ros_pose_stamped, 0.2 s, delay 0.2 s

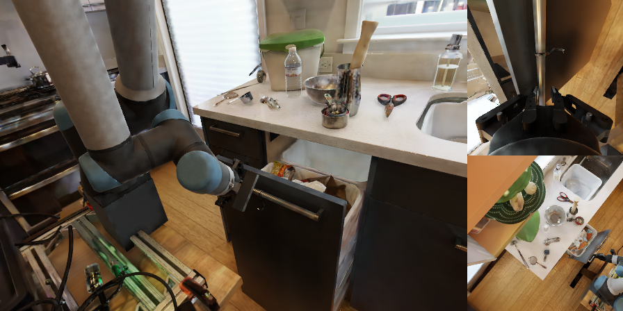R 235 -221 -76, 64 34 -69, -73 0 -68, 28. Camera -165 -643 369, 60 62 -51, 65 -74 -13
pose: {position: {x: 0.2349, y: -0.2212, z: -0.0757}, orientation: {x: -0.691, y: 0.604, z: -0.141, w: 0.370}}
gripper: {position: 0.0277}

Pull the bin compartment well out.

pose: {position: {x: 0.2046, y: -0.2212, z: -0.0759}, orientation: {x: -0.692, y: 0.608, z: -0.137, w: 0.364}}
gripper: {position: 0.0276}
